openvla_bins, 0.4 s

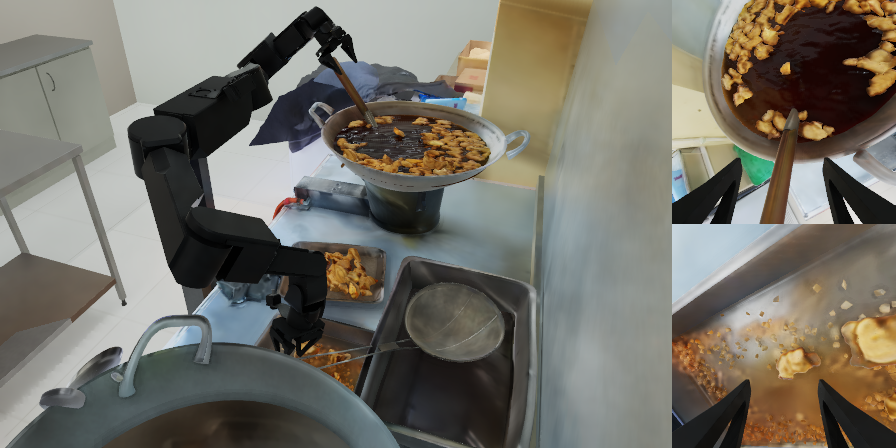R -101 289 1090, -25 89 38, 68 -12 72, 53. L 34 -500 1559, 61 76 20, -74 65 -19, 62. Camera 924, 0 -83 -56

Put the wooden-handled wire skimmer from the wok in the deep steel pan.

128 128 128 128 128 128 139 128 130 135 140 119 135 162
